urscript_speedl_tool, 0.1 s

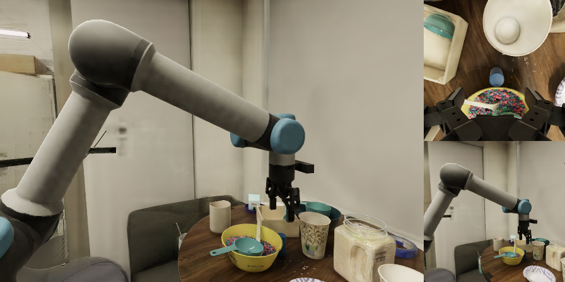R 209 278 620, 0 100 0, 25 0 -97, 85. Camera 406, 0 8 100, 100 1 0

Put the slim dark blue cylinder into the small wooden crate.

speedl(in_tool([-0.003, 0.000, -0.004, 0.00, 0.02, -0.01]), a=5)
rq_move(0)
